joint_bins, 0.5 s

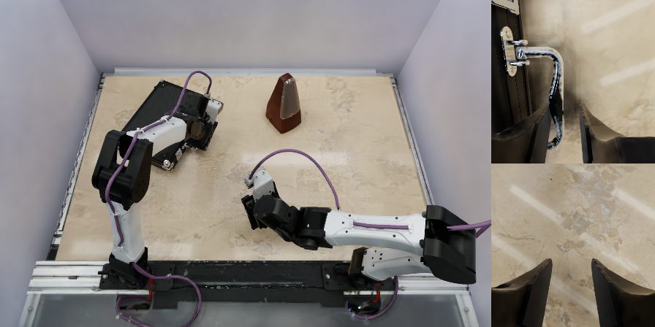R joints 71 72 37 -6 30 24, 173 -21 104, 68 46 -58, 56 -83 0, 46. L joints -21 116 78 -23 -3 6, 430 159 21, 47 -12 -88, -42 -90 -9, 30. Camera -157 6 955, 48 0 -88, 0 -100 0

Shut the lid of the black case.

128 128 128 128 128 128 135 127 123 137 114 127 128 89
